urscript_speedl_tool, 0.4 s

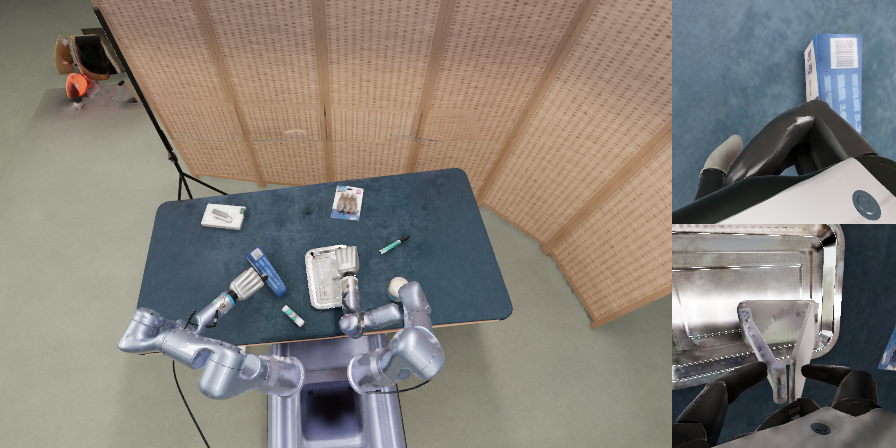R 11 1242 585, -4 94 33, -10 -33 94, 29, tips 16 96 110, 5 121 141, -6 83 88, -24 75 84, -40 78 72. L -330 1258 508, -13 90 41, 77 -17 62, 82, tips -17 77 134, -9 144 144, 6 79 94, 21 77 76, 36 81 62. Camera 1337, -1 85 52, 100 2 0

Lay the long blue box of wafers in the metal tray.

speedl(in_tool([0.002, -0.001, -0.001, 0.01, 0.00, -0.02]), a=5) # right
rq_move(148) # right
set_thumb([-0.001, -0.004, 0.009]) # right
set_index([0.000, 0.008, 0.002]) # right
set_middle([0.000, 0.000, 0.000]) # right
set_ring([0.000, 0.000, 0.000]) # right
set_little([0.000, 0.000, 0.000]) # right
speedl(in_tool([0.041, 0.119, 0.043, -0.03, 0.00, 0.05]), a=5) # left
rq_move(64) # left
set_thumb([0.000, 0.000, 0.000]) # left
set_index([0.000, 0.000, 0.000]) # left
set_middle([0.000, 0.000, 0.000]) # left
set_ring([0.000, 0.000, 0.000]) # left
set_little([0.000, 0.000, 0.000]) # left
